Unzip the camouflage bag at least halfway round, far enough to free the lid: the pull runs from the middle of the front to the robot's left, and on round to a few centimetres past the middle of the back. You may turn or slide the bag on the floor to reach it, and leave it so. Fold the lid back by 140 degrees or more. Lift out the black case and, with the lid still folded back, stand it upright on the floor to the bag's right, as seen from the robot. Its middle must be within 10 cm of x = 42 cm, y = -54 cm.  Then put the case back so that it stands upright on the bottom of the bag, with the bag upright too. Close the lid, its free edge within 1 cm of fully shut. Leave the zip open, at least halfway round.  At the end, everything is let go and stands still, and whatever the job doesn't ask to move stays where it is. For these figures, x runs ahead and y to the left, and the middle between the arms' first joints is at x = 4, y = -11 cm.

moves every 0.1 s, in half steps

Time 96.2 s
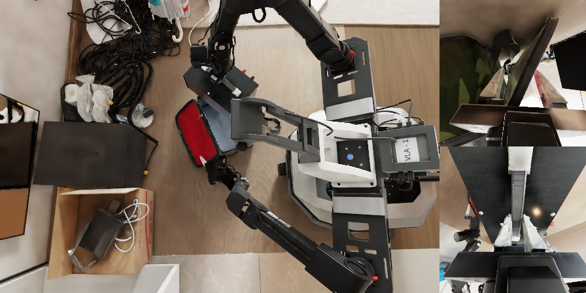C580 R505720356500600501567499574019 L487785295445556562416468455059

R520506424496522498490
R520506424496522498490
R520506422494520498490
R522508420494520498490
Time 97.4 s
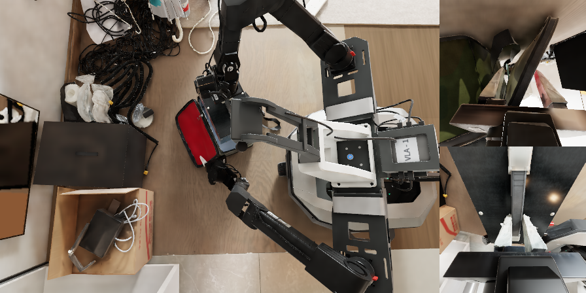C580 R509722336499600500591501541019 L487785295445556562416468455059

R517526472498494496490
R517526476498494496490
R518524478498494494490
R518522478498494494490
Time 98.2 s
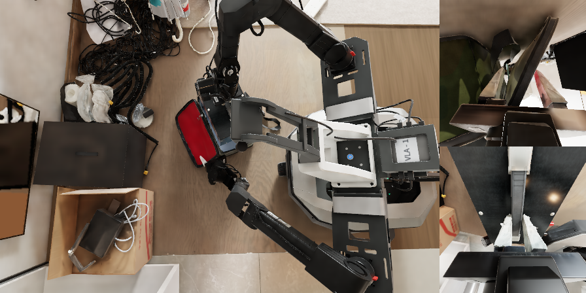C580 R509725336499600500592501540019 L487785295445556562416468455059

R516510480498494496490
R516510478498494496490
R514508480498494496490
R512504484498496496490
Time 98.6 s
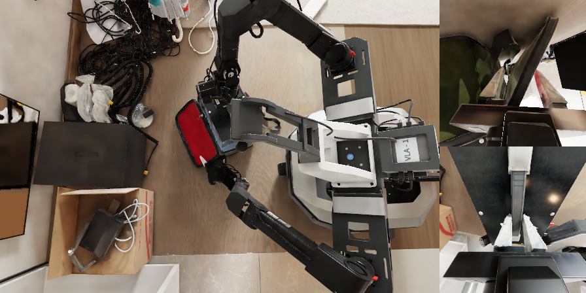C580 R510726334500600499591500542019 L487785295445556562416468455059

R506502492
hold
hold
hold
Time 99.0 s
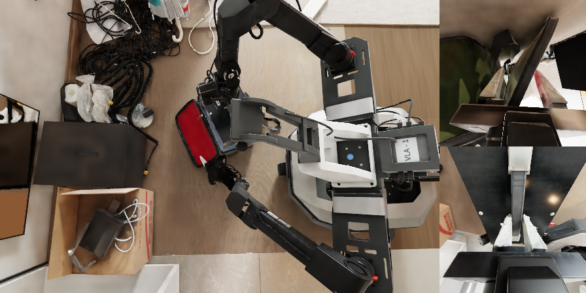C580 R511726333501600499591500542019 L487785295445556562416468455059

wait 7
R500502500
R502506500
R502514498
R504522498
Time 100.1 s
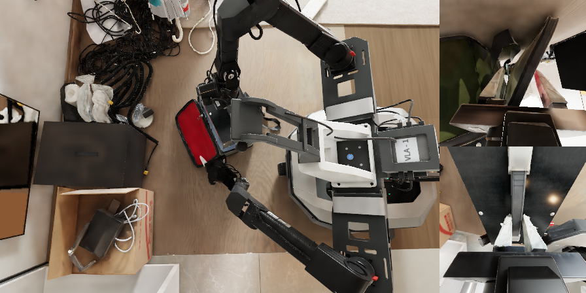C580 R510727333500600499591500542019 L487785295445556562416468455059

R506528500
R508530502
R510528504
R510526504
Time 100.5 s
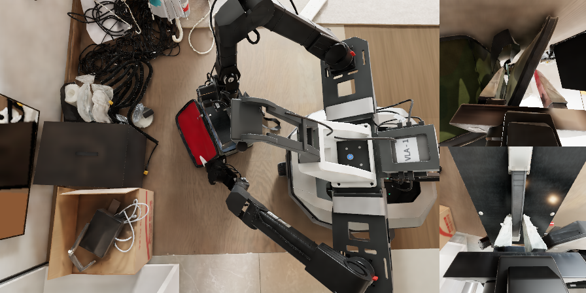C580 R510731333500600499591501541019 L487785295445556562416468455059

R508522502
R510524500
R512526498
R512526498
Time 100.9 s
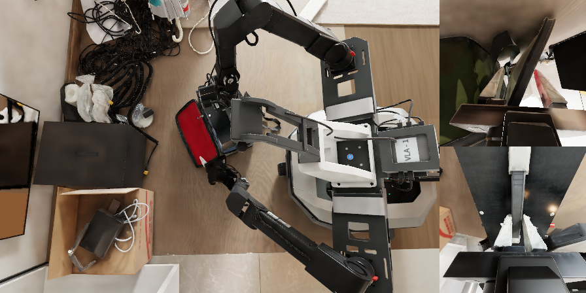C580 R509733333499600500591501541019 L486785295445556562417468455059

R514524498
R514518498
R512510498
R510506498
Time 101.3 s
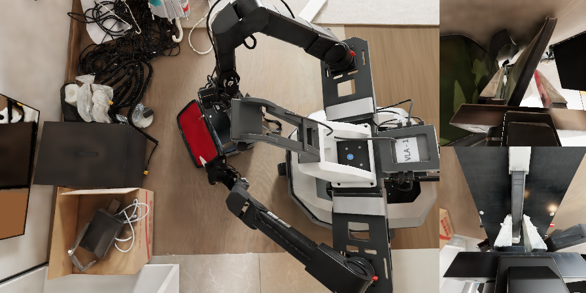C580 R510736333500600500591500541019 L487785295445556562417468455059

R508504498
R508502498
R508502498
R508502498
R506502498
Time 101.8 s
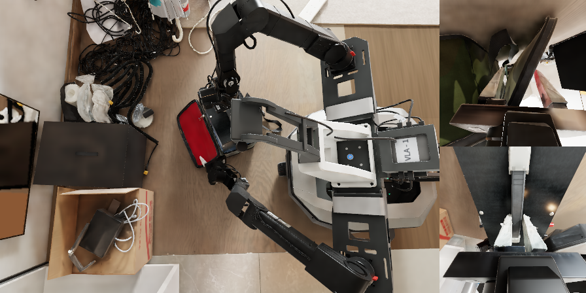C580 R511736333500600500591500542019 L487785295445556562417468455059

R504502498
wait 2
R502496498
R502492500
R500490502
R500488504
R498488508500502502490
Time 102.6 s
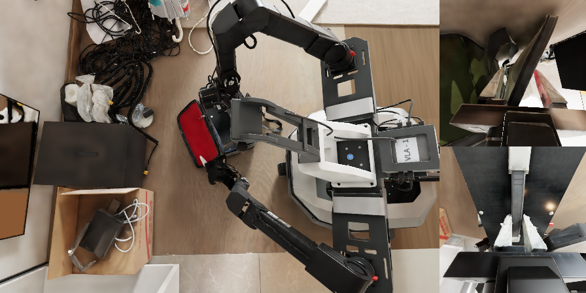C580 R512736333501600500591499542019 L487784295445556562417468455059

R494490514
R492492514
R490492518
R490494522
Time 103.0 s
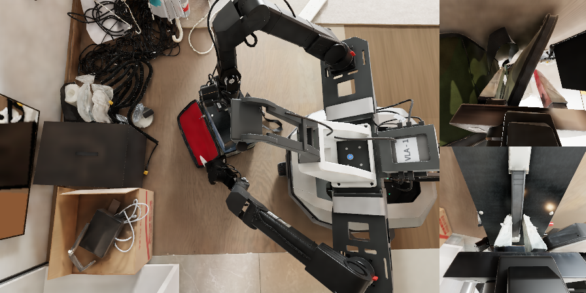C580 R512735335501600499591499542019 L487784295445556562416468455059

R490494520
R490494514502504502490
R490494510
R490494506
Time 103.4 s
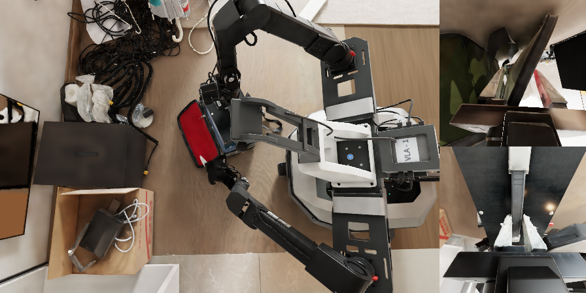C580 R512735336502600499591499542019 L487784295445556562416468455059

R490494506
R490494506
R490494506
R494496504
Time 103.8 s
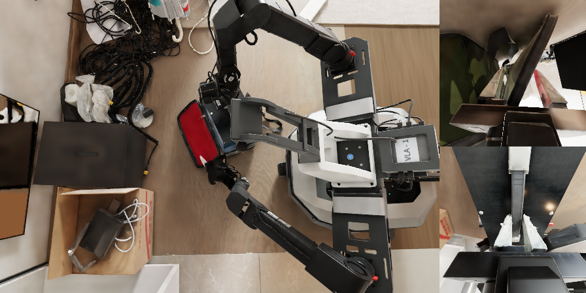C580 R511735336501600499591500542019 L487784295445556562416468455059

R496498502
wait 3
R500504500
R500508498
R502516498
R504522498
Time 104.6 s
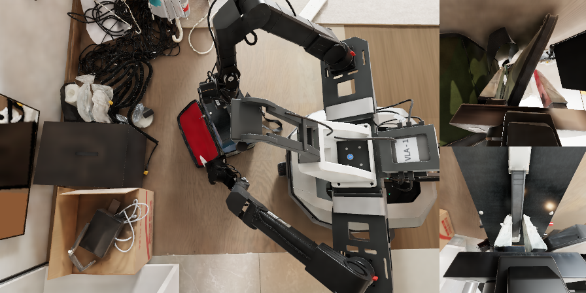C580 R511735336500600499591500541019 L487784295445556562416468455059

R504520500
R506520500
R508520500
R506522500
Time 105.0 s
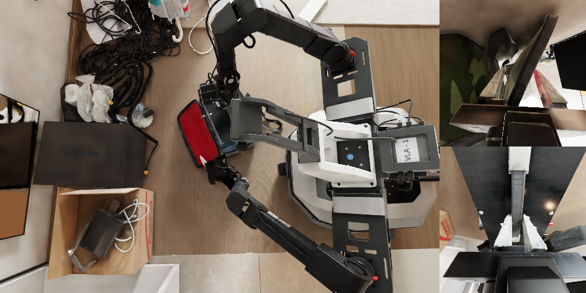C580 R511738336500600499591500541019 L487784295445556562416468455059

R506520500
R506518500
R506512500
R506508500
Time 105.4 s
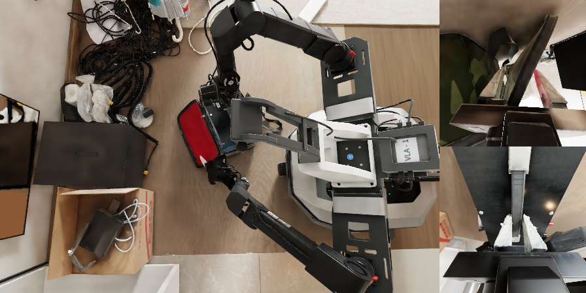C580 R511740336500600499592500540019 L487784295445556562416468455059

R504506500
R504504500
R504504500
R504504500
R504504500
R504504500
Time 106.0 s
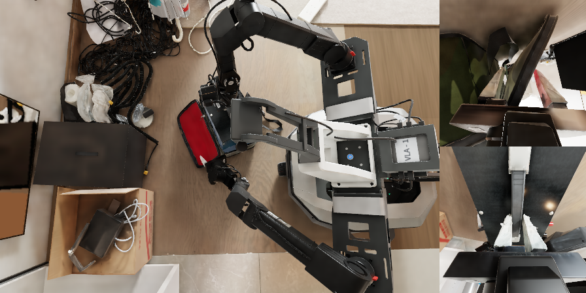C580 R511741336500600499591500541019 L487784295445556562416468455059

hold
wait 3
R500502500
R500506498502500500490
R502516496504500502490
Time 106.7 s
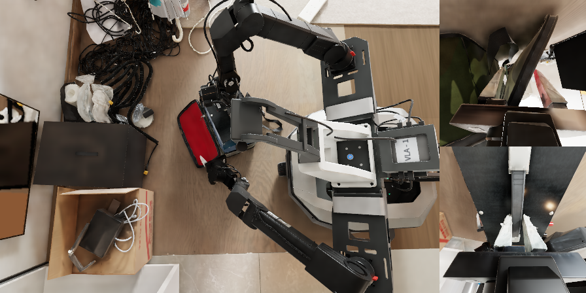C580 R511741336501600499591500541019 L487784295445556562416468455059

R504522494504500502490
R504528490506500502490
R508530488506500502490
R508534488
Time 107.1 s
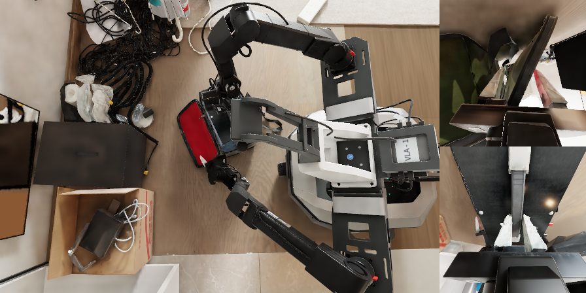C580 R511746336498600503591500541019 L487784295445556562416468455059

R508536488504500502490
R506538490
R506540494
R504528496
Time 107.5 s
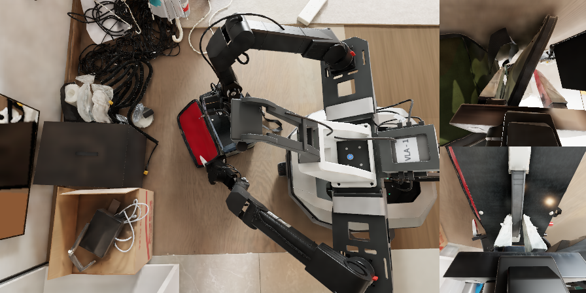C580 R512752334498600504591501541019 L487784295445556562416468455059

R502526500
R500524502
R498524504
R498516502
